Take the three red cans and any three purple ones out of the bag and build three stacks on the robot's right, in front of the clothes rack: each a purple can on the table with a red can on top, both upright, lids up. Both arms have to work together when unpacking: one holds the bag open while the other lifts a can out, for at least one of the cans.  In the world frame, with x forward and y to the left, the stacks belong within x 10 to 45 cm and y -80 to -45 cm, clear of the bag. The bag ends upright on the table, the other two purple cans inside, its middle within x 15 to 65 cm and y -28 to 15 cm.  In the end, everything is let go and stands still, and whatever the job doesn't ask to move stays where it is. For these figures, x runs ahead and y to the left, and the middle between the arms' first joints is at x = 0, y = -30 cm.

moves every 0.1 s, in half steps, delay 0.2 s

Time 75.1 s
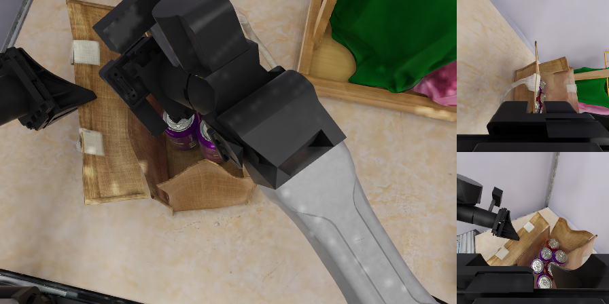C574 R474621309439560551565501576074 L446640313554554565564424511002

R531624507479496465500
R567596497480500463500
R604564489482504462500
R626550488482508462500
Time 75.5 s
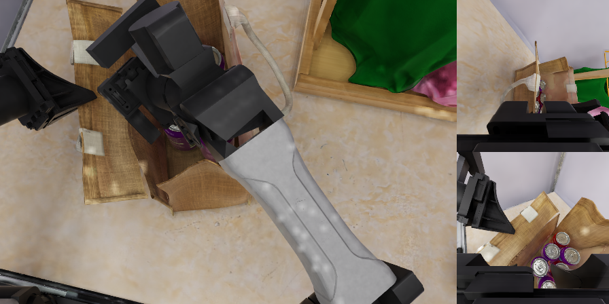C574 R470639311444570544563502578074 L446640313554554565564424511002

R627538491485508465500
R610516497494508475500
R569506498501502485500
R537510499503500491500
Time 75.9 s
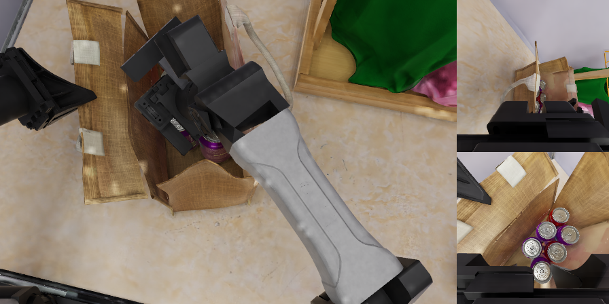C574 R485653308461585535566499575074 L446640313554554565564424511002

R518502509506498496500
R514498514507500498500
R513494511
R513492511
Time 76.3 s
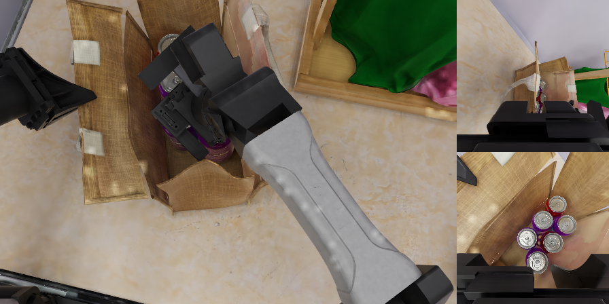C574 R490655306465587534566497575074 L446640313554554565564424511002

R514490509
R514490509
R514490509
R512490509
R512490509
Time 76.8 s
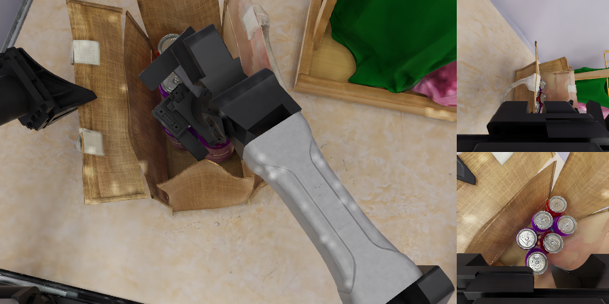C574 R490655306465587535566496575074 L446640313554554565564424511002

R510492508
R509494505
R505498504
hold
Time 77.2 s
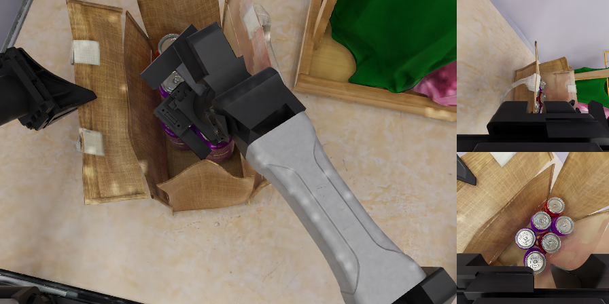C574 R491654307465587536565495576074 L446640313554554565564424511002

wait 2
R501508503
R502514505
R504518508
R504520508
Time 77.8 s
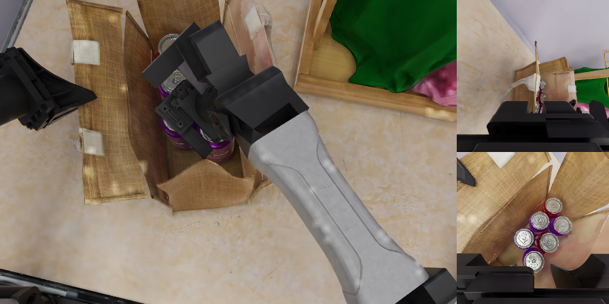C574 R491654308465586537566495575074 L446640313554554565564424511002

R500516506
R497514501
R496512501
R497512501
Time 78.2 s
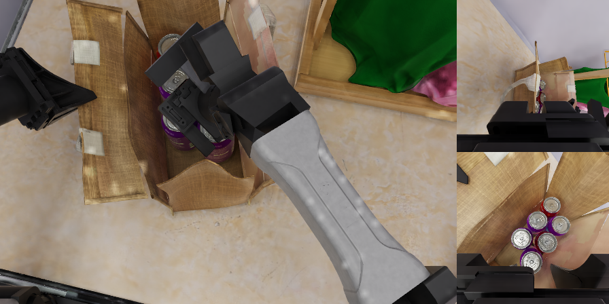C574 R492655309466586538566494575074 L446640313554554565564424511002

R498512499
R498512499
R496512499
R498512499
R498512499
R498512499
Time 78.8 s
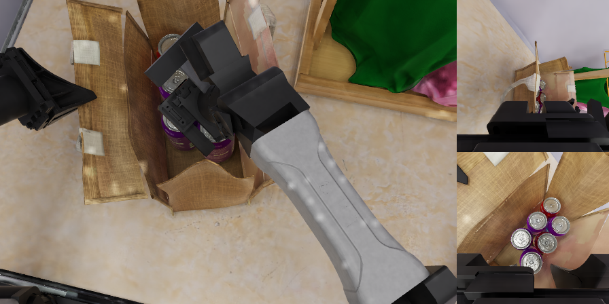C574 R492655309466586538566494575074 L446640313554554565564424511002

R499510497
R499510497
R499510497
R499508497
R499508497
R499508497
R499508497
R499508497
R499508497
R499508497
R499508497
R501508498
R501508498
R501506498
R501518498
R501530498
R501542498
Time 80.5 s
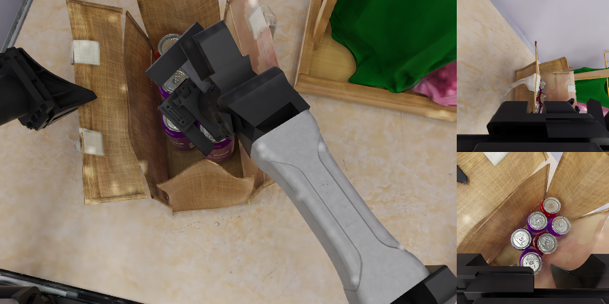C574 R492655309465586538566494575074 L446640313554554565564424511002

R500542500
R499530502
R499518502
R500504500
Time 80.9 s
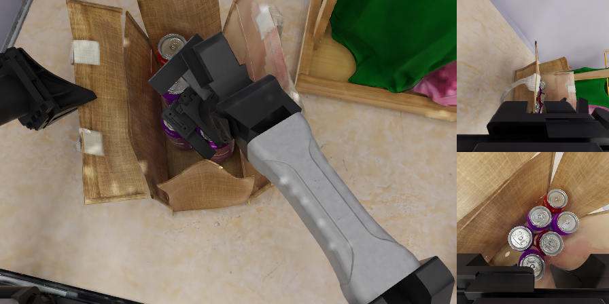C574 R492662309466587536565495576074 L446640313554554565564424511002

R503494499
R503488497
R503486497
R505486498
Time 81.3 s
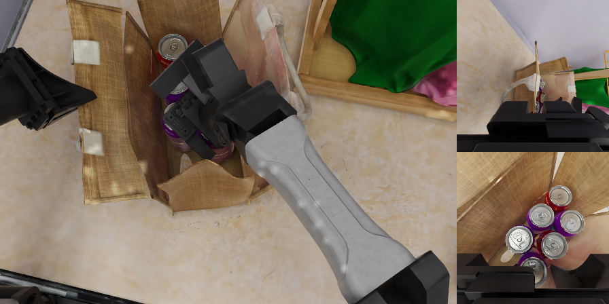C574 R492666309465587536565495576073 L446640313554554565564424511002

R506486496
R506486496
R506486496
R506486496
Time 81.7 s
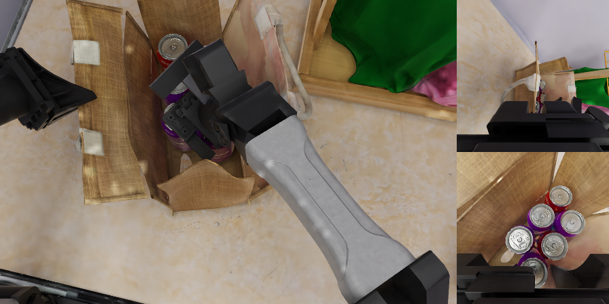C574 R491666309465587536565495576073 L446640313554554565564424511002

R504486495
R504486495
R504486495
R504486495
R506488496
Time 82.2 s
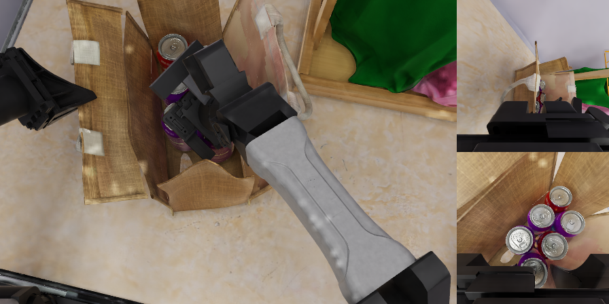C574 R491666309465586536565495576073 L446640313554554565564424511002

R506488496
R507492498
R506494500
R506496502
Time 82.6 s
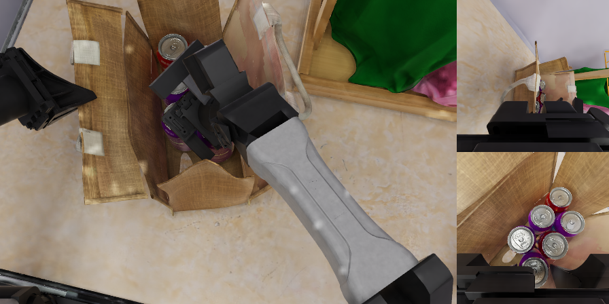C574 R491666309464586536565496576073 L446640313554554565564424511002

R505496504
R505496504
R505498504501500496460
R505498504501500498460
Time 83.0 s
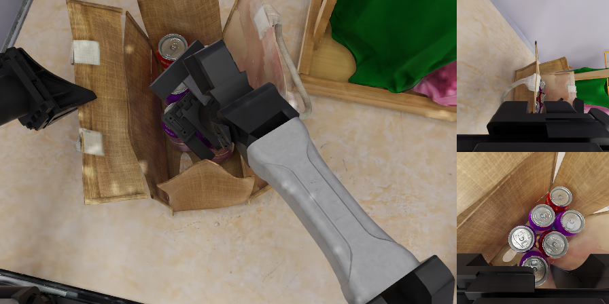C574 R491665308464586535565496576073 L446640313554554565564424511002

R501498504503500499460
R502498507503500499460
R502498507503500499460
R500480500
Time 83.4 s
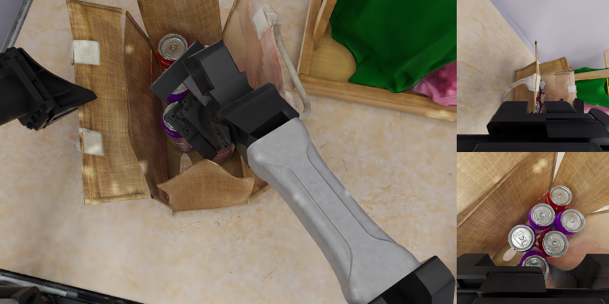C574 R492665308465587535565496576063 L446640313554554565564424511002

R499462496
R497422484
R487382478507498505490
R478346479513498511490
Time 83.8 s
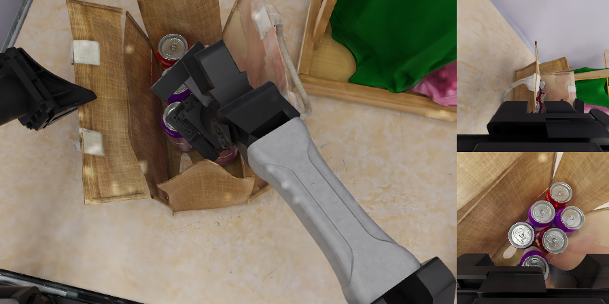C574 R493665307467588534566496575063 L446640313554554565564424511002

R476330478515498516490
R473324481524500528490
R466332481529500538490
R459350485530500545490
